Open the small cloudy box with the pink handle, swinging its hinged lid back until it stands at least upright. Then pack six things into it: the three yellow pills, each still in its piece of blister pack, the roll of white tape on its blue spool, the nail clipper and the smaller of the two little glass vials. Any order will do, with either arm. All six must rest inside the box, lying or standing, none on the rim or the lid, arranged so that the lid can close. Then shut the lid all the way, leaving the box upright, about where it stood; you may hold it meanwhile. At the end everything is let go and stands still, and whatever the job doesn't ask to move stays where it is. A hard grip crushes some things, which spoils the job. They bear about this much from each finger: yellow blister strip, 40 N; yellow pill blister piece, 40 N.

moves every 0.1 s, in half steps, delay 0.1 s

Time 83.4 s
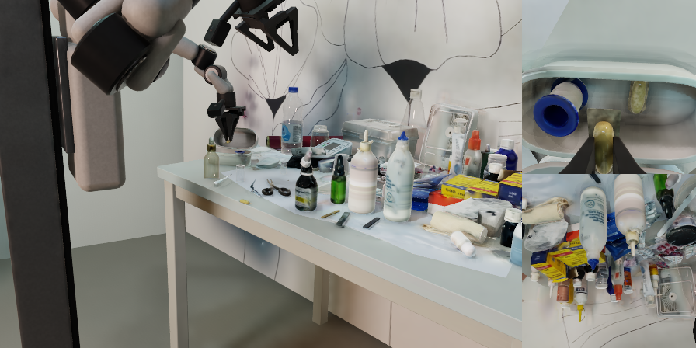C515 R509510498551582528456497590089e452509422 L475583640507599491404510527009e400488622

L490502507
L491502509501502497500
L495500507
L496500502
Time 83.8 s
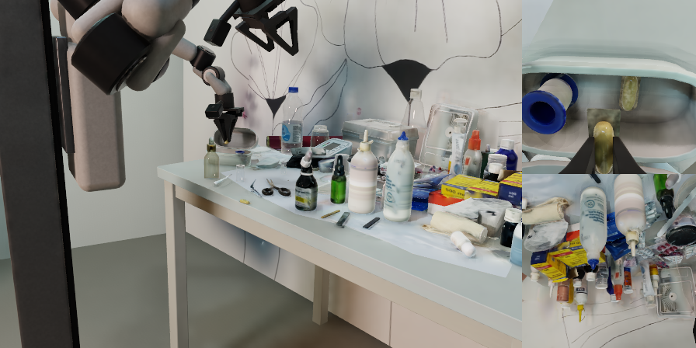C515 R509510498551582528456497590089e452509422 L473583641508599491404510528009e399488622

hold
hold
hold
L502522499
L504548498
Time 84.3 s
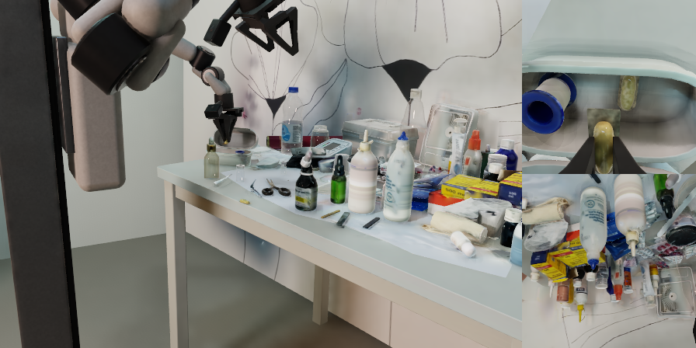C515 R509510498551582528456497590089e452509422 L473584642509599492405511528009e400490622

L504560491
L507556480
L509534488
L509520495
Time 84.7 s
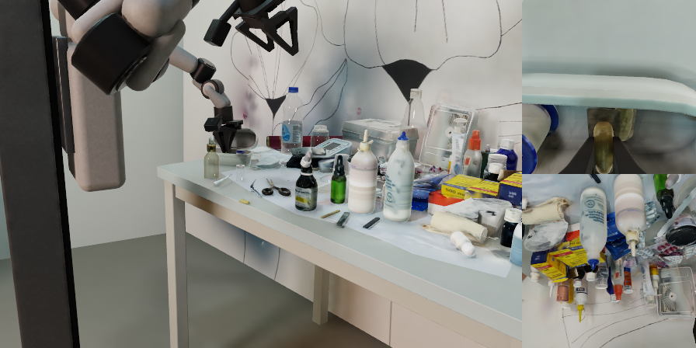C515 R509510498551582528456497590089e452509422 L473594641508599491404510528009e402495622

L510508497501502497514
L509502495499502498509
L506500494499500498505
L506498494
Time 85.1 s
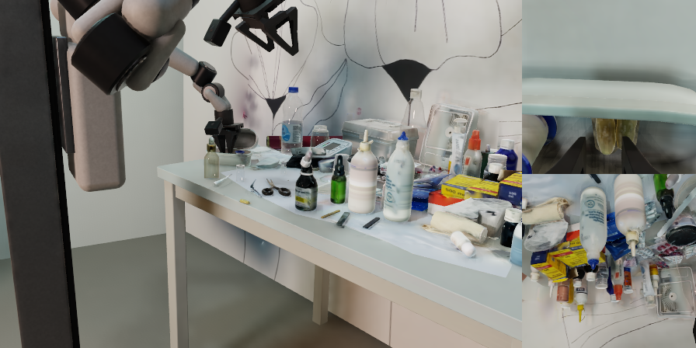C515 R509510498551582528456497590089e452509422 L473595642508599492405510528018e402496621

L503482496
L500464500
L499430494500496500500
L498400492503492501500
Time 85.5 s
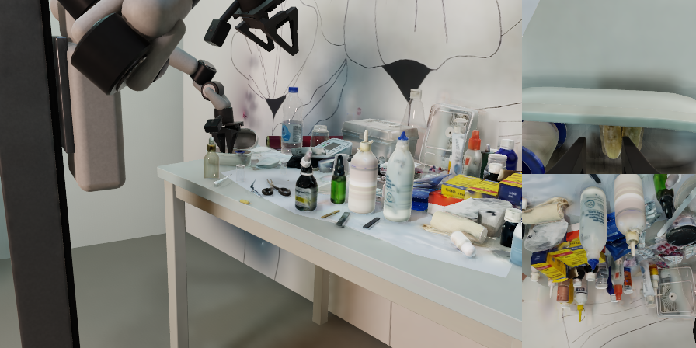C515 R509510498551582528456497590089e452509422 L473592639508599490405511528018e401494621

L507414471505484502500
L510444456504478503500
L507468442500480504500
L507478437500480504505
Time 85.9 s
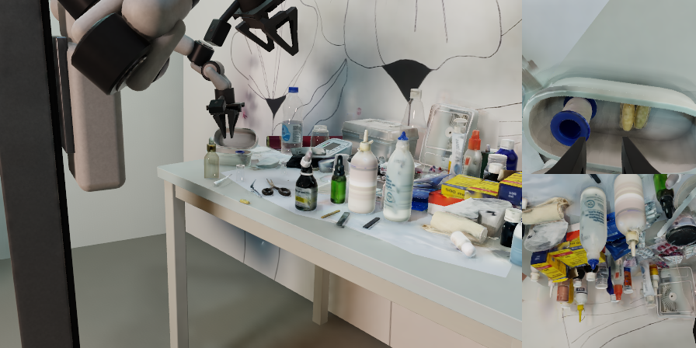C515 R509510498551582528456497590089e452509422 L475579629508599491402510516018e395483621

L511476440504478503505
L513476436502478504500
L511482433500478504500
L513486432502478504500
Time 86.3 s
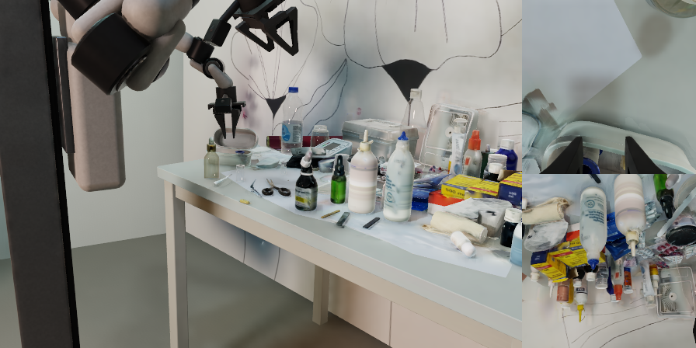C515 R509510498551582528456497590089e452509422 L477575618507600495400507499021e395481621

L515486426499482503500
L516488423499482503505
L515490426500478504505
L515494422499480503500
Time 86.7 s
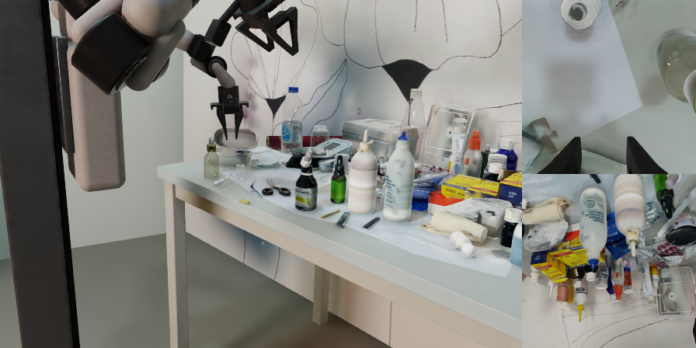C515 R509510498551582528456497590089e452509422 L479574604506600497402506483025e399483620

L516496419499480503500
L516498421499480503500
L519500422498482501500
L518504420498480501500
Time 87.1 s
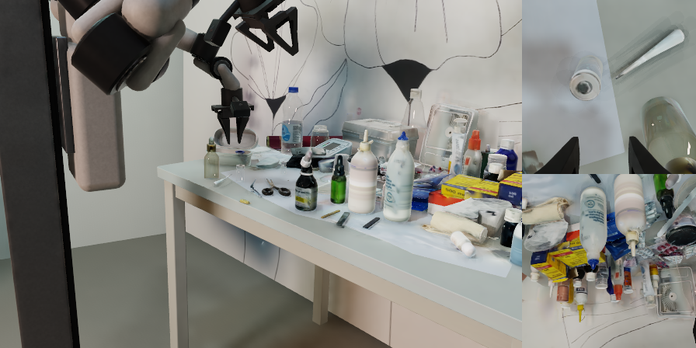C515 R509510498551582528456497590089e452509422 L483573590505600498405504468025e407488619

L512512416499478503500
L511514415497482504500
L511514415497482504500
L513516418497480504500
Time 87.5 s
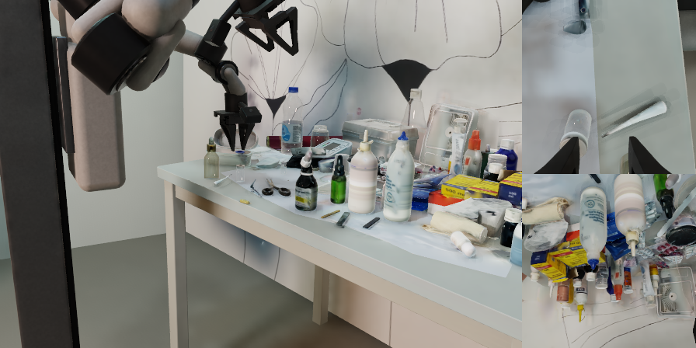C515 R509510498551582528456497590089e452509422 L485576576504600499411503454025e418498615

L514516420497480504500
L513518423499480503500
L511518424499480503500
L510516426496484502500
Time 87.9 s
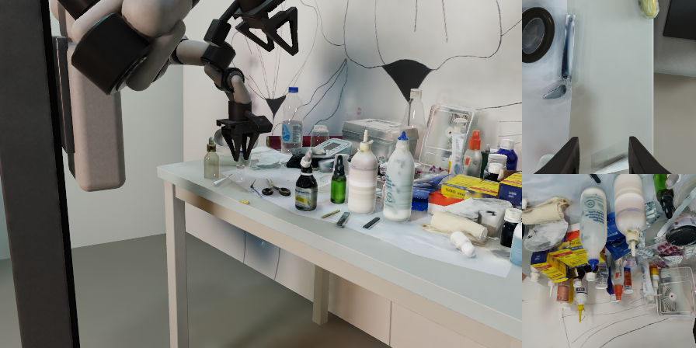C515 R509510498551582528456497590089e452509422 L487580561502600498419501441025e429509608

L511506453501488502500
L512508464502490499500
L508514473502492499500
L505518475499494503500
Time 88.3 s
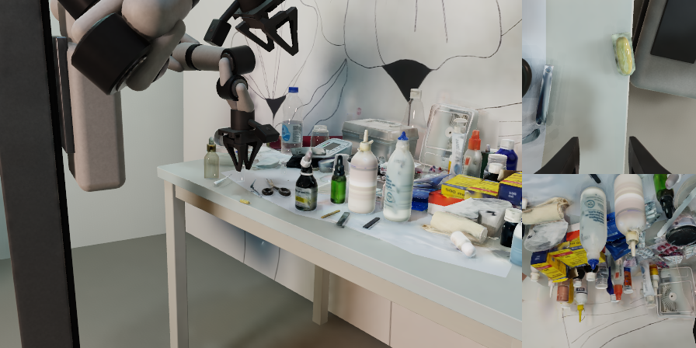C515 R509510498551582528456497590089e452509422 L489582555502600499424501435025e435512603

L497518477499496503500
L499512482501496502500
L499508485
L501506486499498503500
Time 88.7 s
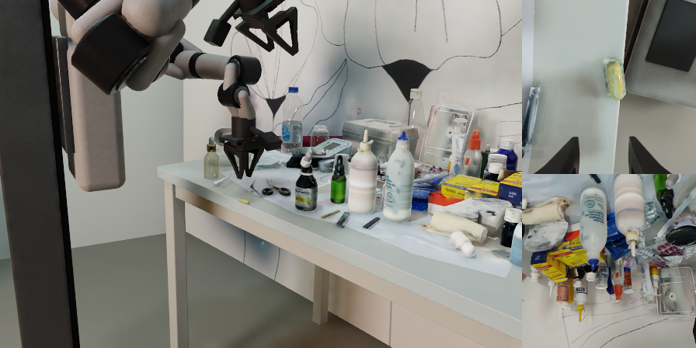C515 R509510498551582528456497590089e452509422 L490586551501600499427500432025e437516599

L501506488500498500500
L501508488500498500500
L498508488499498503500
L499504489
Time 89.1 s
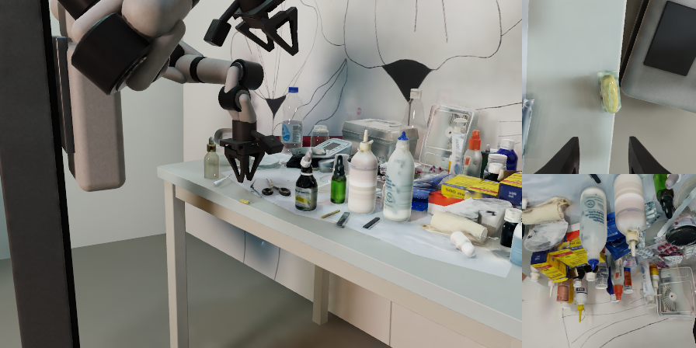C515 R509510498551582528456497590089e452509422 L490587549501600499428500431025e438518598

L499500494
Le506490499
Le505488502
L503496501
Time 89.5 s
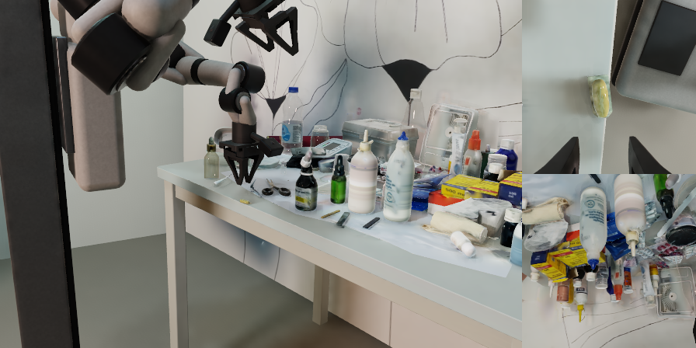C515 R509510498551582528456497590089e452509422 L489588548499600498428498430025e438518597

L507494501
L504496498
hold
hold
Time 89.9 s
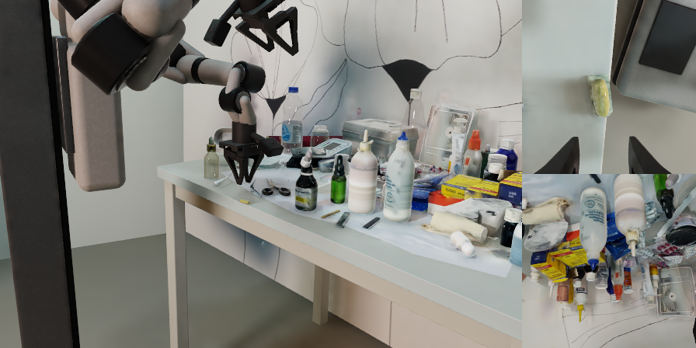C515 R509510498551582528456497590089e452509422 L490588548500600499428499430025e439518597

hold
hold
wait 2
L501522502496494505500
L501542502493490508500
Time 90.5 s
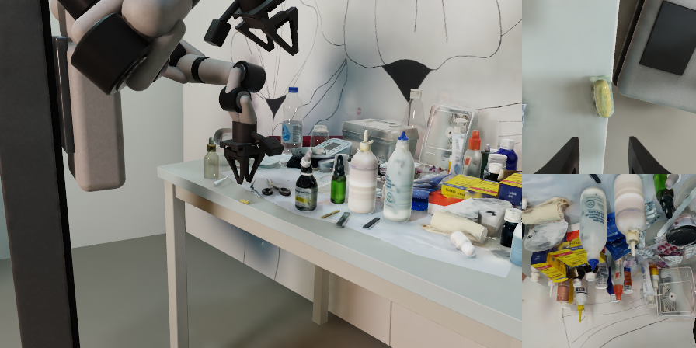C515 R509510498551582528456497590089e452509422 L490589548500600498429498429025e439517597

L497548504494492510500
L496542497497498506500e514482492
L500528496e513478495
L501516497
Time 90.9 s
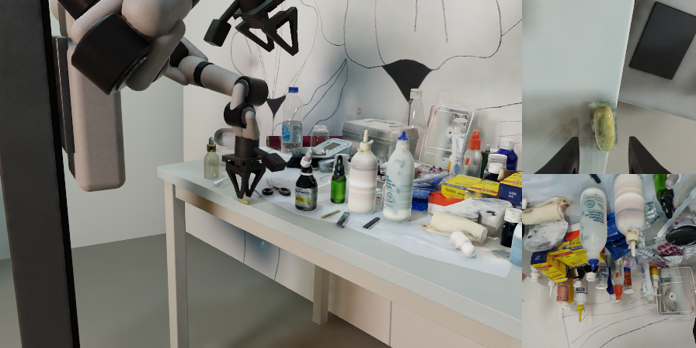C515 R509510498551582528456497590089e452509422 L490597549495600496432494427025e440516596

L503508496
L495510496
L496510497e506486499
L496510497e506484499
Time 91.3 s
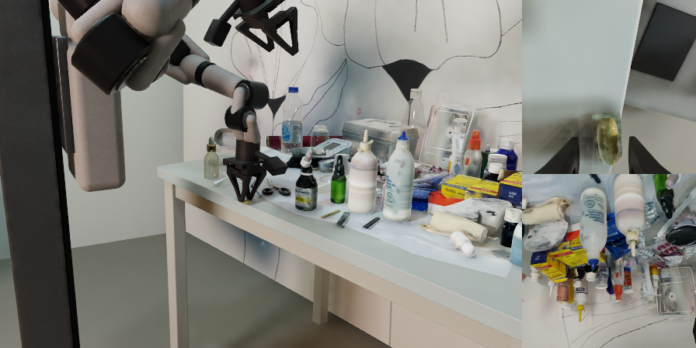C515 R509510498551582528456497590089e452509422 L490599548496600496432494427025e442515595

L497504499498500501495
L497502499498498501495
L495504498498498501492
L495504498498500501492e504488500
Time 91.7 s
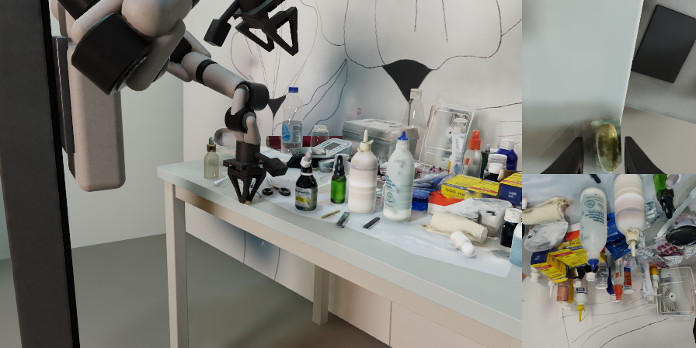C515 R509510498551582528456497590089e452509422 L490599548496600495432494427019e443513595

L497504499498500501492e508484498
L495504503501500502494
L496504500
L496504497
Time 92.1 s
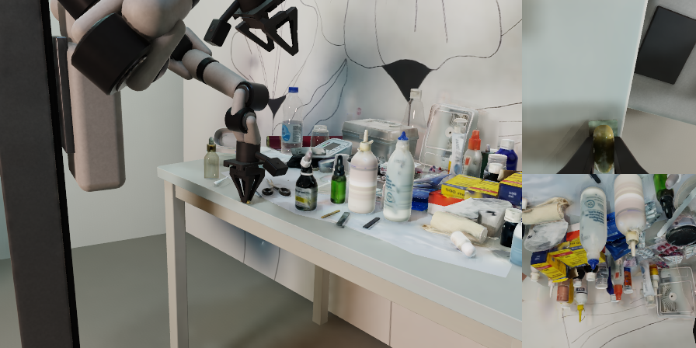C515 R509510498551582528456497590089e452509422 L491600548497600495432494427009e443511595

L496490497
L497476499
L499450537502496499495e495448525
L506432574504490495495e484422543
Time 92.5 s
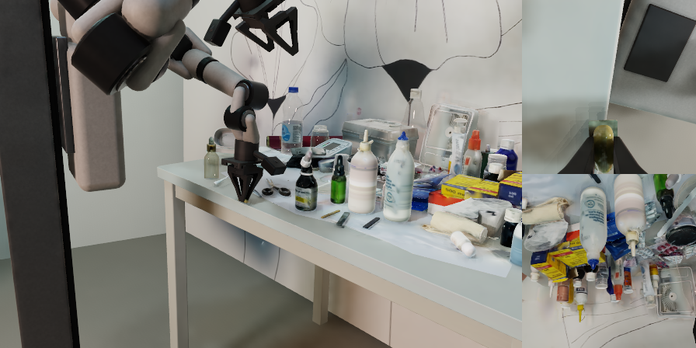C515 R509510498551582528456497590089e452509422 L488596547493599492432490427009e442508597

L515442601510486493495
L512462591510488493495
L507474576506490494495
L504482546503494496506
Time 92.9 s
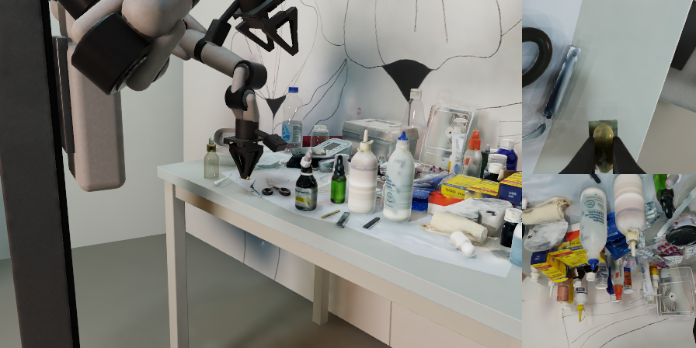C515 R509510498551582528456497590089e452509422 L489588564497600498438496422009e438498604

L507480551503492496500e489454513
L506476558503492496500e483450516
L507468580504490495500
L508478557504492495500
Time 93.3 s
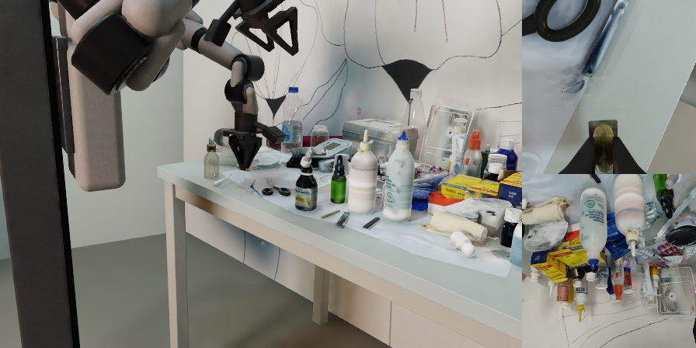C515 R509510498551582528456497590089e452509422 L489585575498600499442498419009e435492607

L503482553504492495500
L503480555504492495500
L501476579504488495500
L503480555504492495500
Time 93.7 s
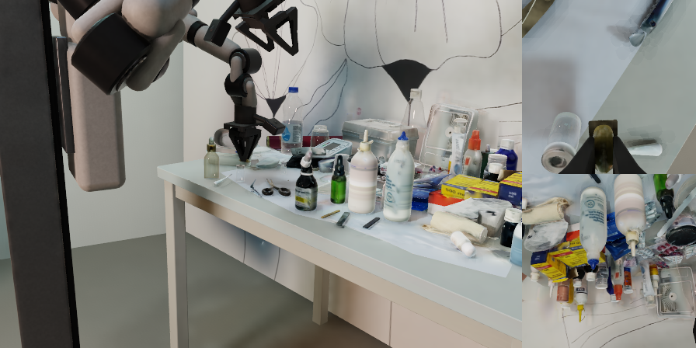C515 R509510498551582528456497590089e452509422 L488582586499600501446501416009e430488610

L501482552503492494500
L497484563503492494500
L492482582504490495500
L495486555504492495500
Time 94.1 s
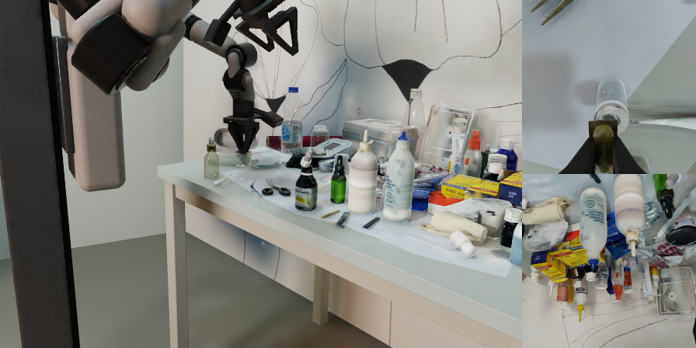C515 R509510498551582528456497590089e452509422 L487580597501600503451503413009e425484613

L493488551504492495500
L487490561504492495500
L481488578504490495500
L489490556504492498500
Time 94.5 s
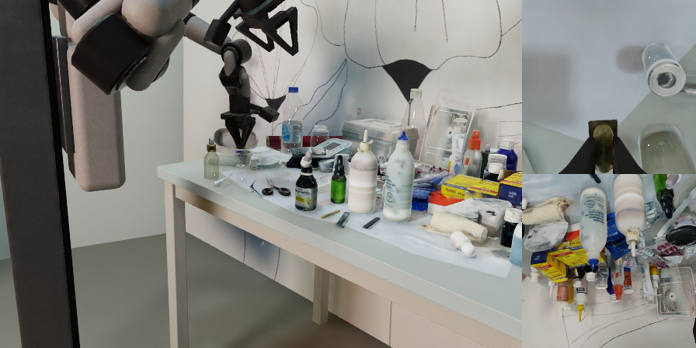C515 R509510498551582528456497590089e452509422 L484579608503600505456506410009e421481614

L489492551504492495500
L483494557504492495500
L472494574504490495500
L483494552503494496500
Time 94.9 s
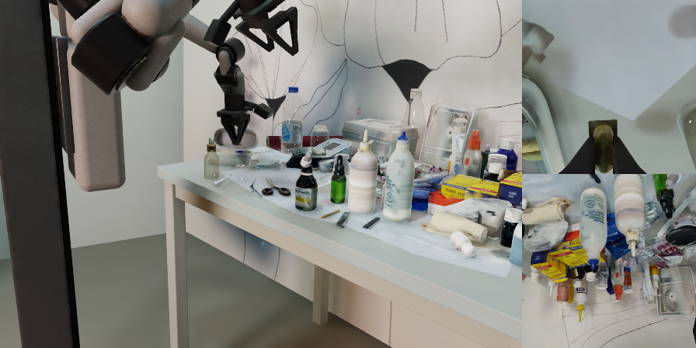C515 R509510498551582528456497590089e452509422 L480579619504600508461509408009e416479616

L486492551504494495500
L485494556504492495500
L477496567504490495500
L481496553504492498500
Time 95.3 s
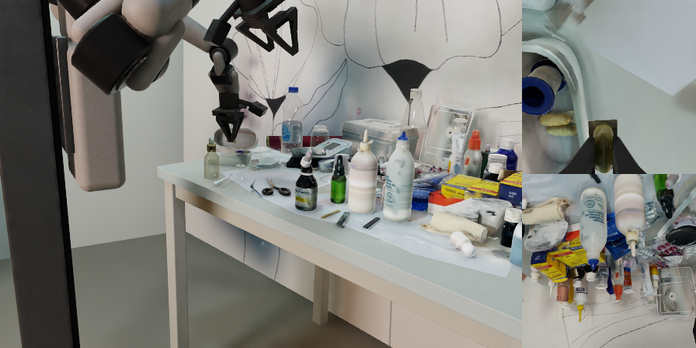C515 R509510498551582528456497590089e452509422 L476579629505599511466512407009e412478617

L488506536501494497500
L493512529
L492514527501498497500
L491510525
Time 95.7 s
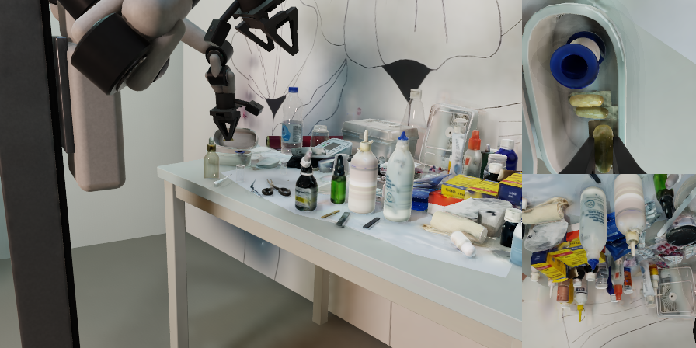C515 R509510498551582528456497590089e452509422 L474581636506599512469514406009e410478617

L494508519501496497500
L495506516
L496506514
L499502514
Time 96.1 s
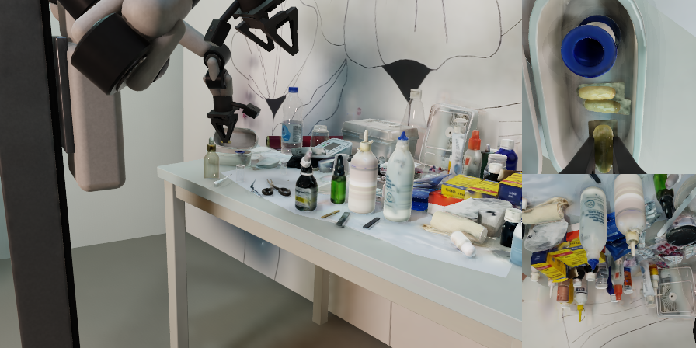C515 R509510498551582528456497590089e452509422 L472583638506599513470514405009e410479618

L500502513
L499502514501498497500
L499502512
L502500508
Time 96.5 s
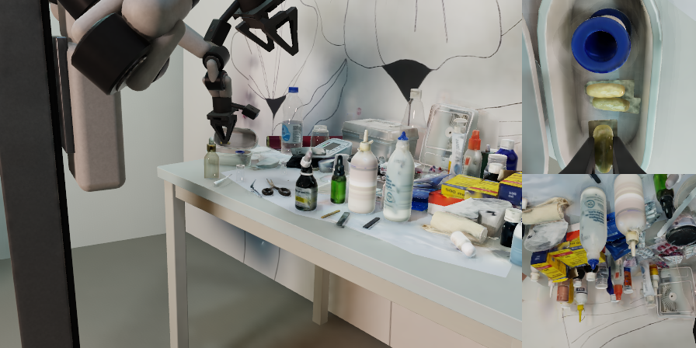C515 R509510498551582528456497590089e452509422 L472584640506599513471514405009e410480618

L504496507
L506494506
L504496507
L503496505
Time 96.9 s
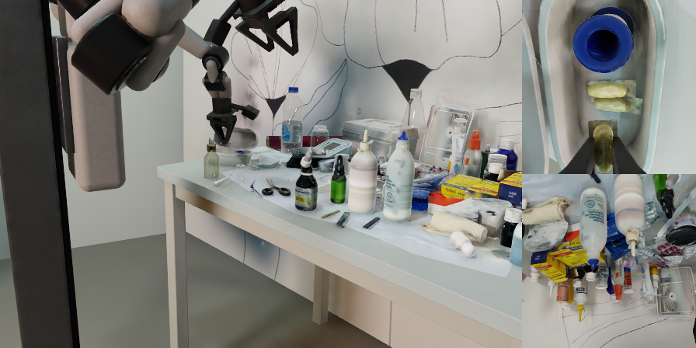C515 R509510498551582528456497590089e452509422 L472584640507599513471514405009e409480618

L501496502
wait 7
L502524504
L505548504500502500500
L504560503
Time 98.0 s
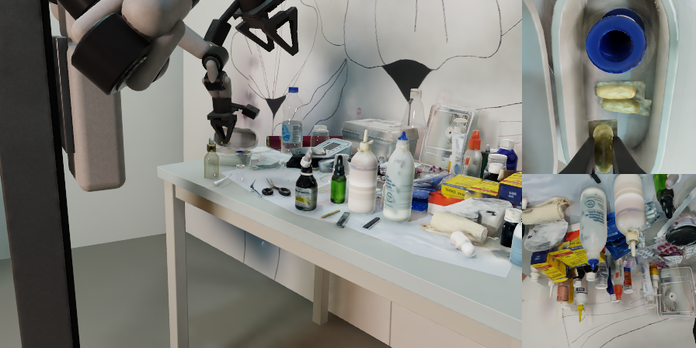C515 R509510498551582528456497590089e452509422 L472586643508599514472516405009e410481618

L504558491
L506538494
L505524497
L504514495500502500514
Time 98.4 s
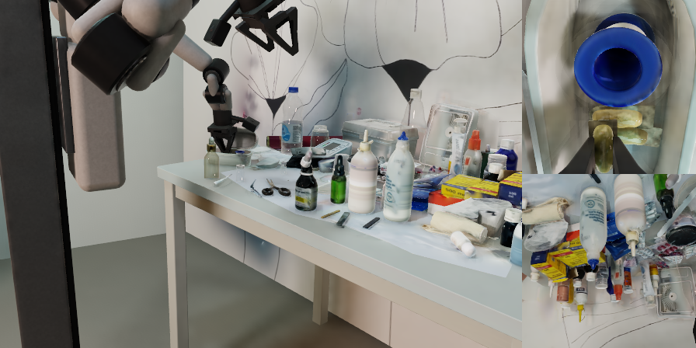C515 R509510498551582528456497590089e452509422 L472594643507599513471515405009e413486618

L503508494500502500509
L503506494500502500505
L504504495
L502488492
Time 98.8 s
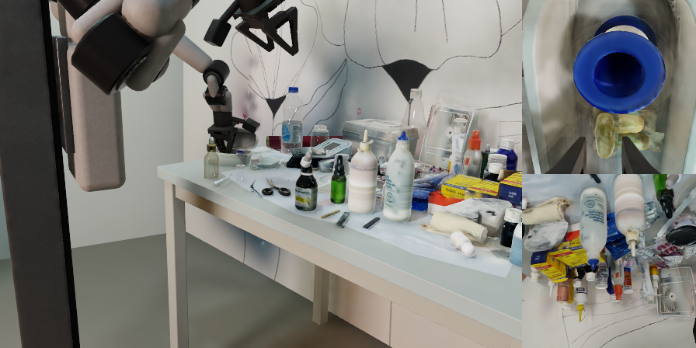C515 R509510498551582528456497590089e452509422 L472595643507599513471515405018e413486618

L502470490
L517438477502508499500
L531410472504512500500
L552428461505518497510
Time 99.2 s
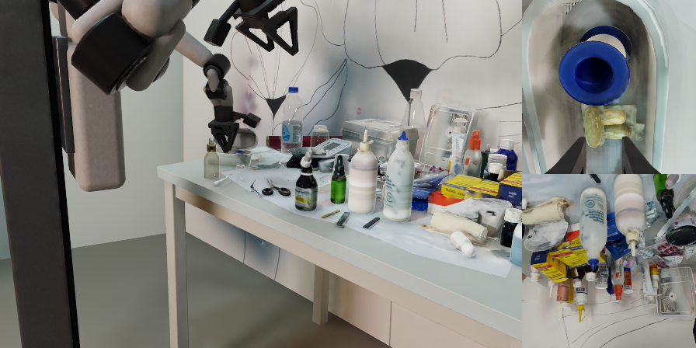C515 R509510498551582528456497590089e452509422 L476585638508599514465516408018e413482617

L559460457505520497510
L553484451504520500507
L534494461501514502500
L540490465503516501505
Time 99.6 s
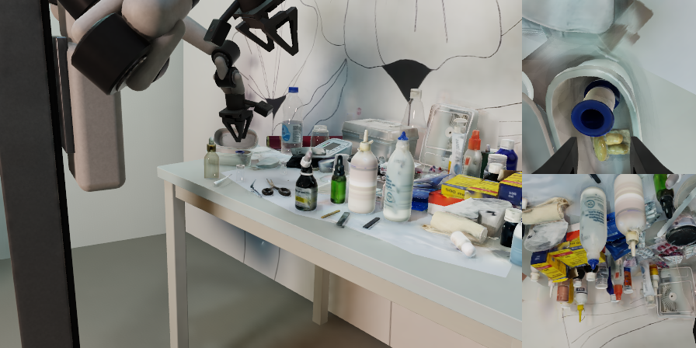C515 R509510498551582528456497590089e452509422 L486580630512598515455519413027e416479615

L548490463504518500505
L559492450504522498500
L542494464502516499500
L539498468504514500500
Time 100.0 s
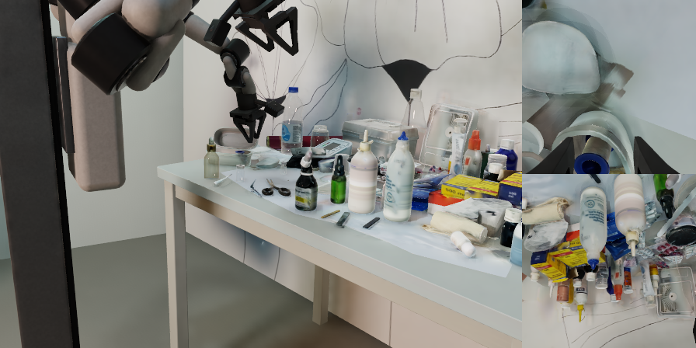C515 R509510498551582528456497590089e452509422 L495578623516598516446522419030e421479614

L546500464504518500500
L557502454504520498500
L543500461502514499500e526516489
L534508475502512499500e520520491
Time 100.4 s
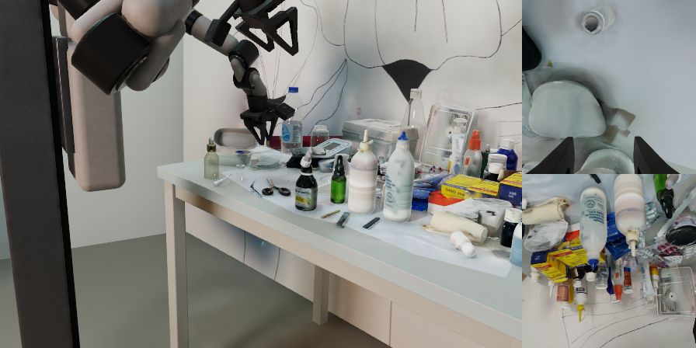C515 R509510498551582528456497590089e452509422 L505578616520597517437526427030e428481611

L524518481501508502500
L515528478500508504500
L516522480501508502500
L516516483
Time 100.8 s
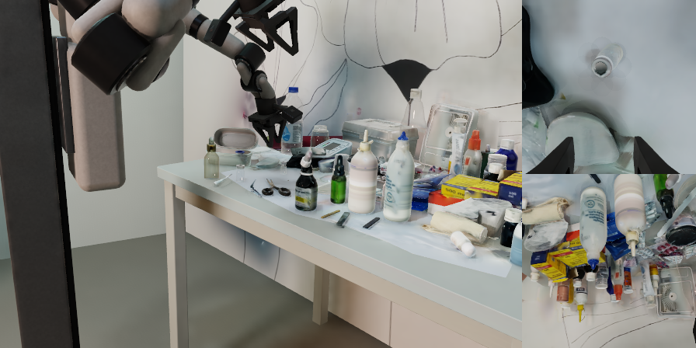C515 R509510498551582528456497590089e452509422 L510580614521596518433528431030e431484609

L510516485498504501500
L509514488
L508512489498504501500
L509510488
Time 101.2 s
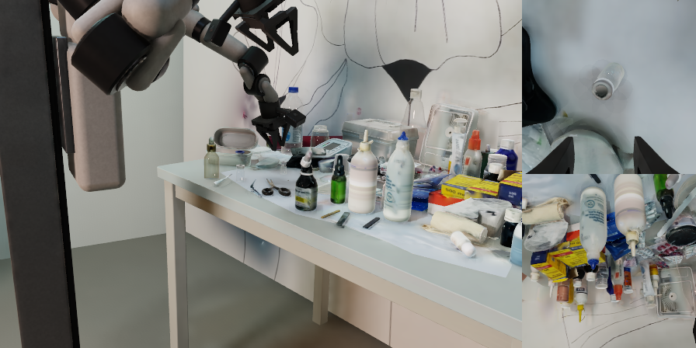C515 R509510498551582528456497590089e452509422 L512582613521596518432528433030e433485608

L509510486500504500500
L507510487
L504508491
L502506495
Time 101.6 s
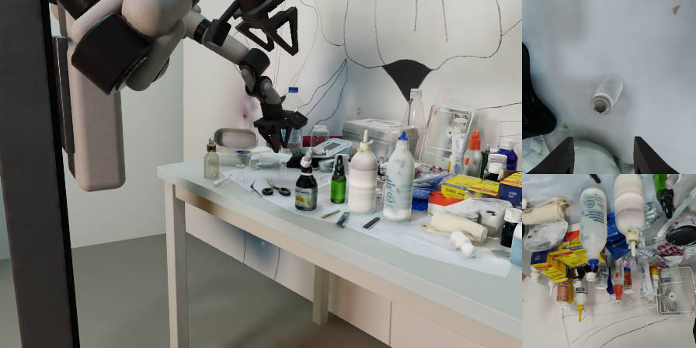C515 R509510498551582528456497590089e452509422 L513582612522596518431528434030e434486607

L501504497
L501504497
L501504497
L500504496
L500504496
hold
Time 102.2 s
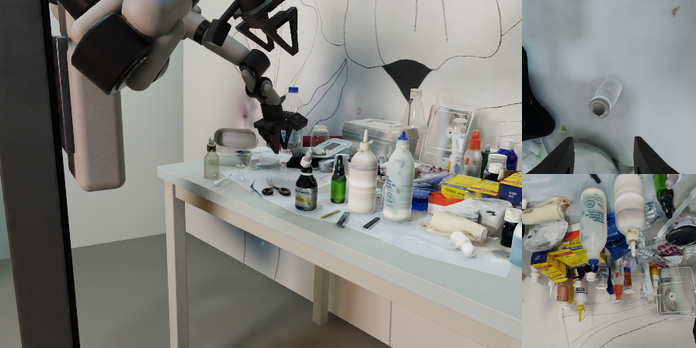C515 R509510498551582528456497590089e452509422 L513583611521596518430528434030e434486607

hold
hold
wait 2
L506522506501504502500
L508544511499506503500
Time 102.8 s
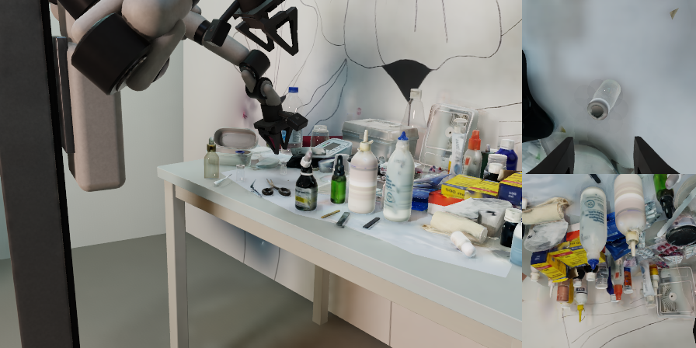C515 R509510498551582528456497590089e452509422 L514584612522596518430529435030e435488607

L504554507
L501552502496502502500
L504536500
L504526498
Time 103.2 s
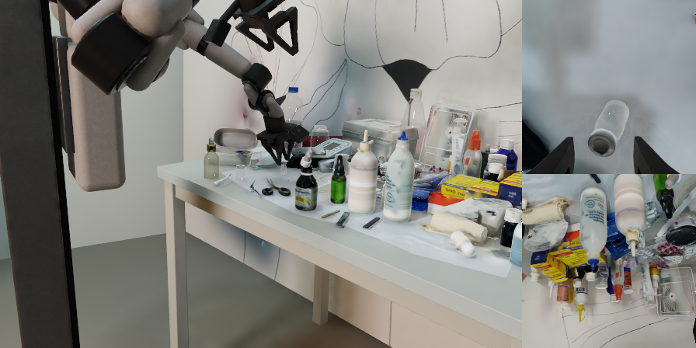C515 R509510498551582528456497590089e452509422 L515593614522596517428528436030e437493605

L502512499501500502494
L501504497500502500494
L499502498500500500489
L496502502499500503489
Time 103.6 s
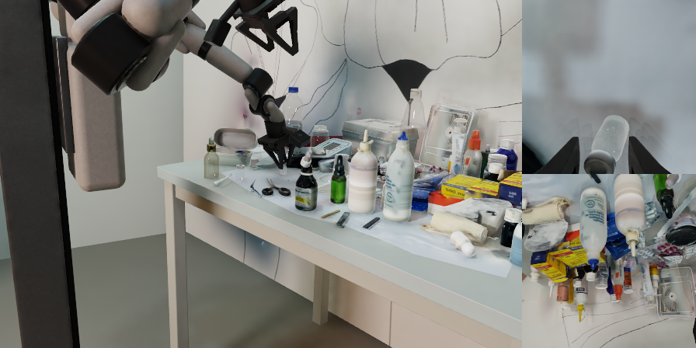C515 R509510498551582528456497590089e452509422 L516595614522596517428528436022e438495604

L496502502499500503489
L496502502501500502491
L498488501500500500494
L498472501500500500494
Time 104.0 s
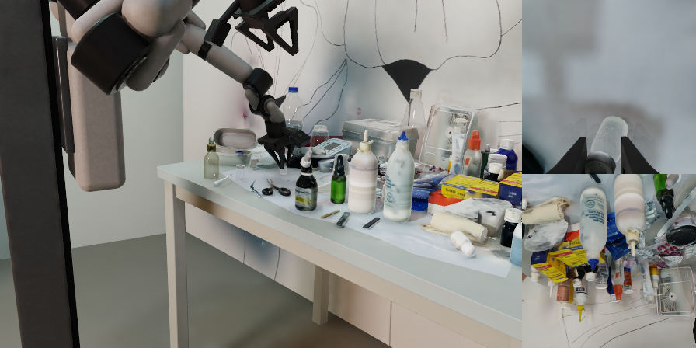C515 R509510498551582528456497590089e452509422 L516595613522596516428527436017e438494604

L475450516501488502504
L451432535502474504504
L441440555505468504500
L441456555504468503500
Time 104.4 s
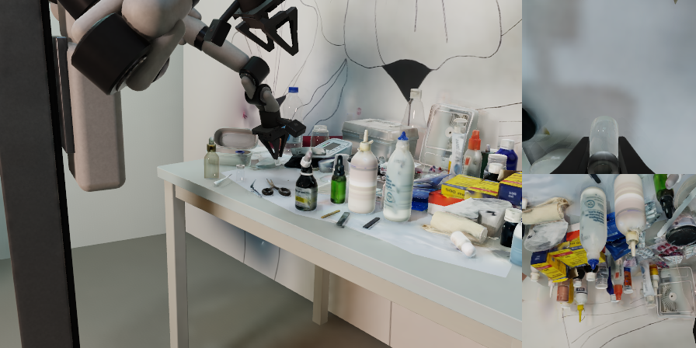C515 R509510498551582528456497590089e452509422 L508586616517597518436525428014e433488608

L456472537503476501500
L453476534502476504500
L448472539502472504500
L456476537504476503500
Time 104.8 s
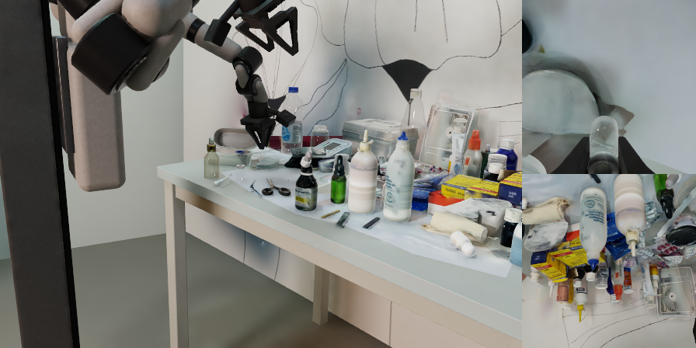C515 R509510498551582528456497590089e452509422 L498582622511597520449523417014e427485612

L453478539504476503500
L445480537502472504500
L452484533502476504500
L446490536502476504500
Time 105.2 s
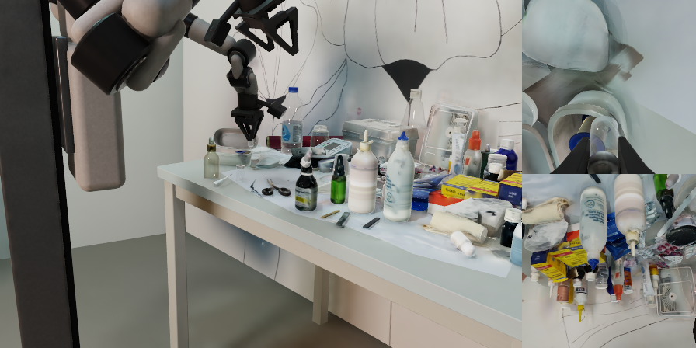C515 R509510498551582528456497590089e452509422 L489577629506597523463524410014e421483615

L437494531500472504500
L446494531500476504500
L446498536501476506500
L448498530500476504500
